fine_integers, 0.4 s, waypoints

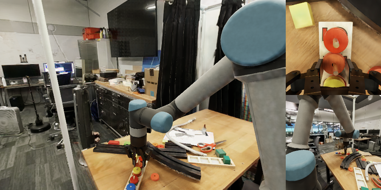R 496 172 39, 0 0 -100, -83 -56 0, 33. Camera 31 547 524, 73 -64 -25, -66 -75 -2
49554,17183,3944,-27711,14784,18,3334

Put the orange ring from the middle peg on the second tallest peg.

49373,17174,3604,-27717,14789,34,3
